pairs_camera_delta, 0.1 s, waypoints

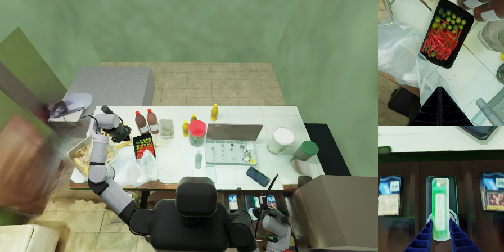R 453 531 1216, 2 1 100, 100 -1 -2, 24. L -383 87 1177, 9 37 92, 71 -67 20, 2. Camera 1337, -2 -57 -82

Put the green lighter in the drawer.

R: position x=+1 y=+1 z=+17 rotation rx=-0.1 ry=+0.1 rz=+0.0 grip=-15 | L: position x=-1 y=+0 z=+0 rotation rx=+0.3 ry=+0.0 rz=-0.5 grip=+1
